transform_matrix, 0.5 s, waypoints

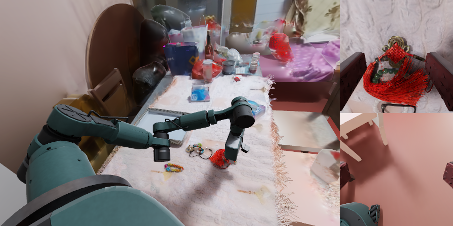R 353 -413 39, 64 1 -77, -1 -100 -3, 86. L 601 262 47, 0 -1 -100, -93 -36 0, 52. Base. Head 52 42. Camera 189 40 668, 42 67 -62, 76 -63 -16
right matrix: 0.769 -0.014 0.639 0.353 -0.027 -1.000 0.012 -0.413 0.638 -0.027 -0.770 0.039; gripper: 0.086
left matrix: 0.356 -0.934 0.003 0.601 -0.934 -0.356 -0.007 0.262 0.007 0.000 -1.000 0.047; gripper: 0.052
base: 0.000 0.000 0.000
head: 0.909 0.740

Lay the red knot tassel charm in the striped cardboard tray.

right matrix: 0.770 -0.014 0.638 0.353 -0.028 -1.000 0.012 -0.413 0.638 -0.027 -0.770 0.039
left matrix: 0.347 -0.938 0.005 0.603 -0.938 -0.348 -0.007 0.262 0.008 -0.002 -1.000 0.034; gripper: 0.050
